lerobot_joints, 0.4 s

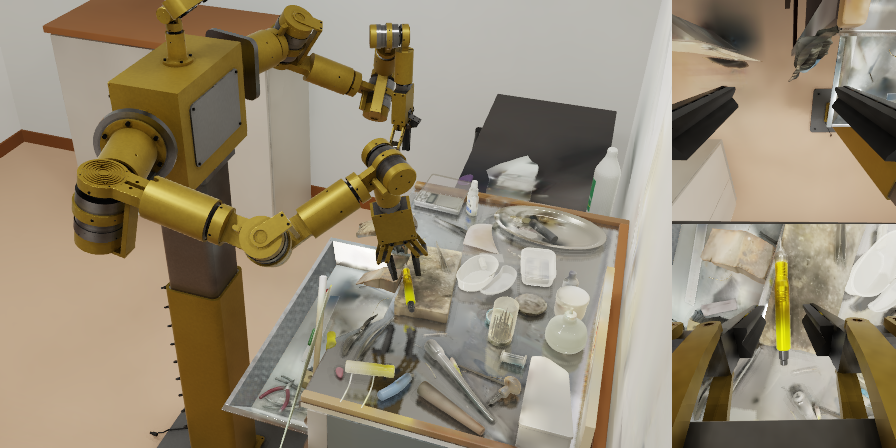R joints -13 77 47 -56 59 100 -67, 527 -87 90, 11 30 -95, 91 35 22, 40. L joints 33 50 -64 -115 -77 136 -69, 353 481 39, 2 -1 -100, -1 -100 1, 91. Camera 867 -1473 1190, -28 78 -56, 94 34 0
{"right_j1.pos": -13.4, "right_j2.pos": 76.7, "right_j3.pos": 47.2, "right_j4.pos": -56.3, "right_j5.pos": 58.8, "right_j6.pos": 99.8, "right_j7.pos": -66.8, "right_grip.pos": 44, "left_j1.pos": 33.4, "left_j2.pos": 50.2, "left_j3.pos": -63.7, "left_j4.pos": -114.7, "left_j5.pos": -77.0, "left_j6.pos": 136.0, "left_j7.pos": -69.2, "left_grip.pos": 100}

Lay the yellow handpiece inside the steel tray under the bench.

{"right_j1.pos": -16.2, "right_j2.pos": 78.3, "right_j3.pos": 46.5, "right_j4.pos": -52.8, "right_j5.pos": 56.9, "right_j6.pos": 95.5, "right_j7.pos": -69.1, "right_grip.pos": 40, "left_j1.pos": 33.4, "left_j2.pos": 50.2, "left_j3.pos": -63.7, "left_j4.pos": -114.7, "left_j5.pos": -77.0, "left_j6.pos": 136.0, "left_j7.pos": -69.2, "left_grip.pos": 100}
